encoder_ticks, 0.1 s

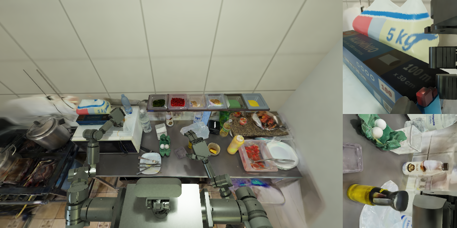R joints -116 92 -134 142 120 9 35, 406 -160 342, 44 45 -78, -90 18 -40, 122, tips -60 -29 152, -100 -166 147, -78 -189 142, -6 -90 63. L joints -126 -57 -90 96 -47 -57 -105, 650 470 372, 14 76 -63, 99 -6 14, 23, tips -57 91 120, -60 123 119, -32 135 120, -11 105 33. Camera -55 -61 1267, 64 3 -77, 2 -100 -3
728,3093,519,3659,3414,2147,2449,122,-60,-29,152,-100,-166,147,-78,-189,142,-6,-90,63,613,1399,1020,3138,1509,1403,857,23,-57,91,120,-60,123,119,-32,135,120,-11,105,33

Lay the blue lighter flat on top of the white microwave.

731,3092,518,3655,3414,2149,2449,124,-60,-30,151,-100,-166,147,-78,-189,142,-6,-90,64,593,1372,1072,3155,1605,1384,869,22,-57,91,120,-60,123,119,-32,135,120,-11,105,32
